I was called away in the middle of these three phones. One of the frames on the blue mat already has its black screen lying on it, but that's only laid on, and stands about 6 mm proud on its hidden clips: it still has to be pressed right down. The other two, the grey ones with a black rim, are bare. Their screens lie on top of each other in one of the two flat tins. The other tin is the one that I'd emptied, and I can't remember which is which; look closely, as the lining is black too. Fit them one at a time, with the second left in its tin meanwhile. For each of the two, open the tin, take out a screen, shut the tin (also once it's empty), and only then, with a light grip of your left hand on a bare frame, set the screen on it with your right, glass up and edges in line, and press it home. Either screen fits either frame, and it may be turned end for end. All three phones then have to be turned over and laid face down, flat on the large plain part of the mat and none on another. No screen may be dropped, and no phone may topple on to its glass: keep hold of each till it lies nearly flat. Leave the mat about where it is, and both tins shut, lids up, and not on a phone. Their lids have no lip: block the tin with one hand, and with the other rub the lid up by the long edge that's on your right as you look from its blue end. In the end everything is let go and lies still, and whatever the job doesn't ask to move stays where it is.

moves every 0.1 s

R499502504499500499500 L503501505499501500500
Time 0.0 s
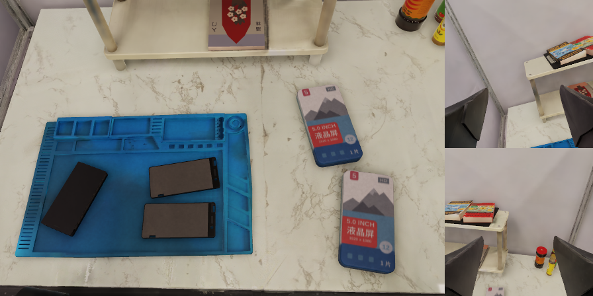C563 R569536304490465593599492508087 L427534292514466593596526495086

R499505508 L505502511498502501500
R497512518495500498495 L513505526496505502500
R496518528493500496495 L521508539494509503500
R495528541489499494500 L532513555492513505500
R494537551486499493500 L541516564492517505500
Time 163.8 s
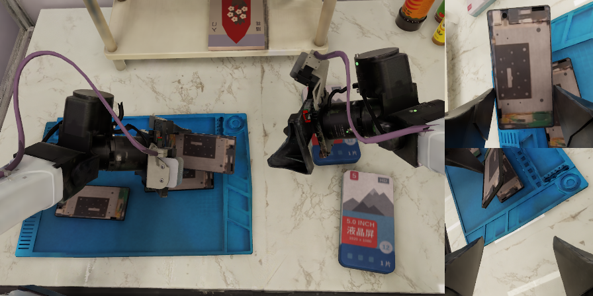C563 R514647323414548518536532588086 L475654323584550518489550414070

R496522463526472476500 L459511430456486520490
R500519467522475479500 L460506428459488519490
R504515475516481484500 L468510433464490517490
R505513481510486488500 L475513440469491514490
R506512486505491492500 L487520458478494509490
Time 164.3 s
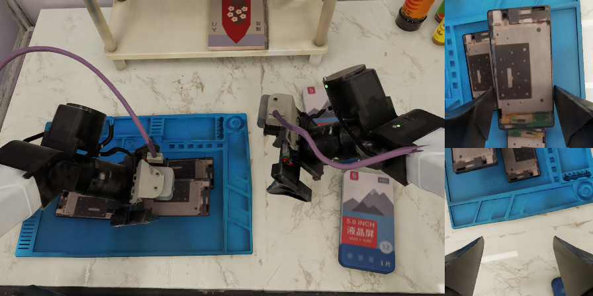C563 R512651315421561511515501599086 L463658304569572504496510401070

R506510489501495494500 L496524472486496505490
R504508490499497496500 L502527480491499502490
R503507489497498497500 L505527486495500501490
R502506489497498498500 L504522493
R502506489497498498500 L504519496
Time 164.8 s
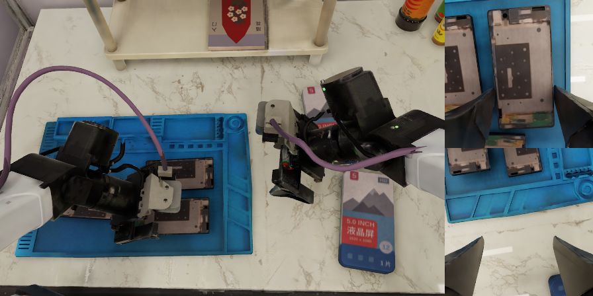C563 R513652315423563511513499599086 L463667299566575499498501400070

R502505490497499499500 L503515496
R502505492497499499500 L502512496
R502504494 L502509494
R501504496 L502507494498501498490
R501503498 L502505492498501498490
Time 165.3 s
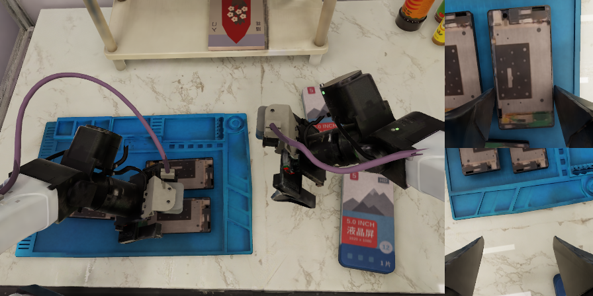C563 R513653313424564509512500599086 L463670300566575501499502400070

R500502499 L501504491497501498490
L501503491497502498490
L501503491497502499490
L501503491497502499490
L501502491497501498490
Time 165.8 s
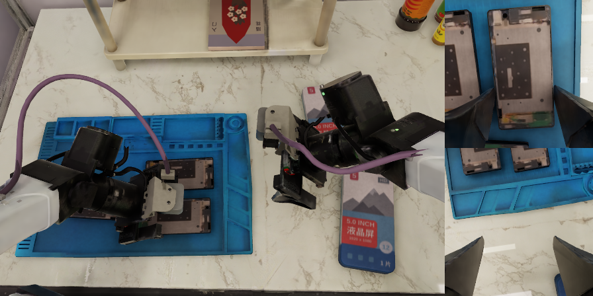C563 R513653312424565509512501599086 L463671299566575501499502400070

L501501492497501498490
L502500494
L503498497
L502498497
L501499498
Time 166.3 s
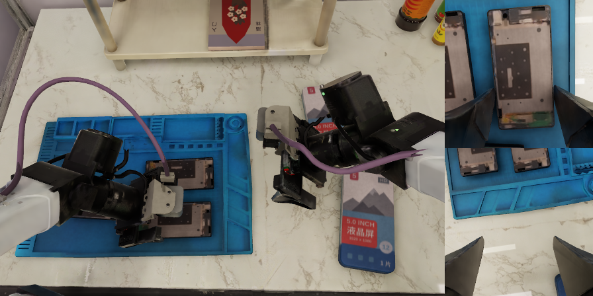C563 R513653312424564508512501599086 L463671298567574499499500400070

hold
hold
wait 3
L499501500
L499503500499500501490
L499503499499500501514
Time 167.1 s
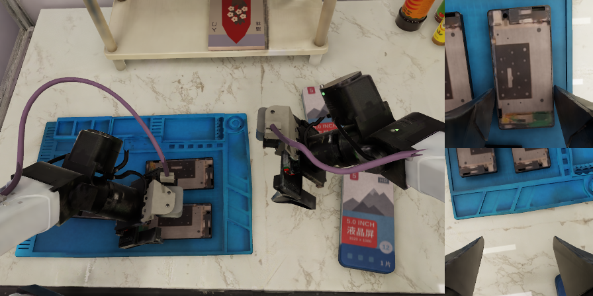C563 R513653312424564508511501599086 L463671297567574498498499400070

L499503499499501501512
L499502500500500501510
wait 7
L500499501501500500500
L500496502502500500500
L501489504506500499500
L501482507510500498500
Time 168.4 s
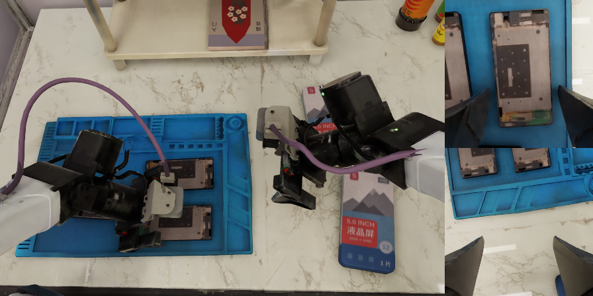C563 R513653312424564508511501599086 L463671298568574498498500400081

L502472509514500496500
L501467510516499495500
L490462506509496498505
L480459501501492500505
L469457497492489502500
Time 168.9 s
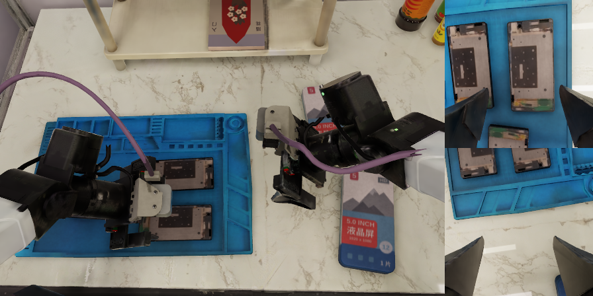C563 R513653312424564508511501599086 L461659300570571510503511401085

L464453496488487503500
L470461491487490503500
L478471485488493502500
L489484485491498501500
L494490489494499500500
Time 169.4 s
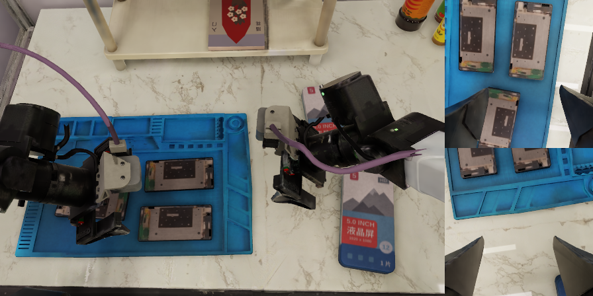C563 R513653312424564508511501599086 L451649298566575509515499401085

L498491496
L499490501
L499490504
L500489505
L500491505
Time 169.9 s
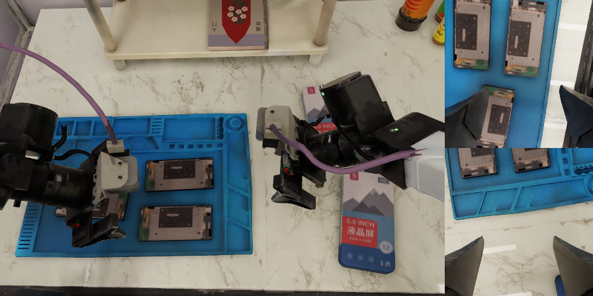C563 R513653312424564508511501599086 L451648297565575508515497401085

L501494503
L501498501
hold
hold
hold
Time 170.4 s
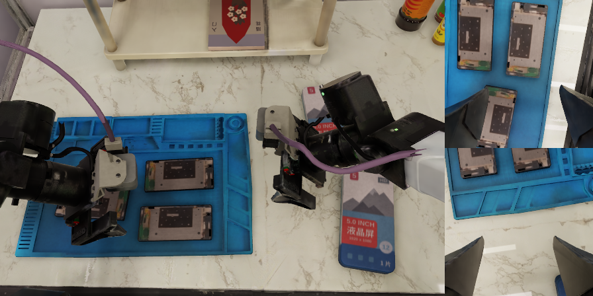C563 R513653312424564508511501599086 L451647298566574508515498401085

hold
hold
hold
hold
hold
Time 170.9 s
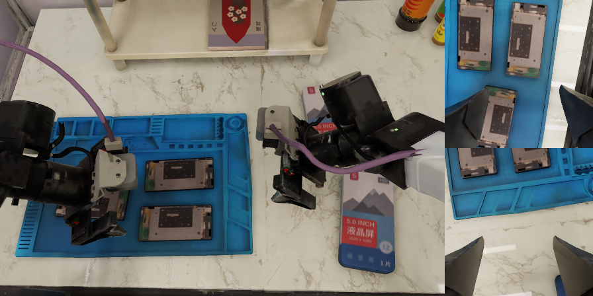C563 R513653312424564508511501599086 L451647298566574508515498401085

hold
hold
hold
hold
hold
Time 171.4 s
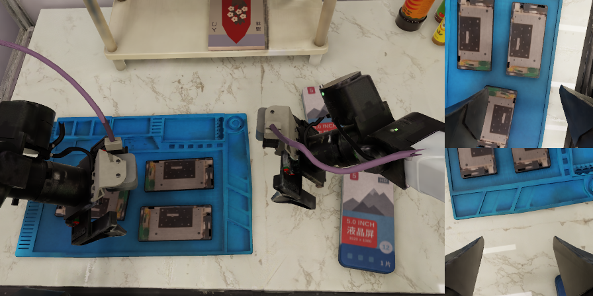C563 R513653312424564508511501599086 L451647298566574508515498401085

done
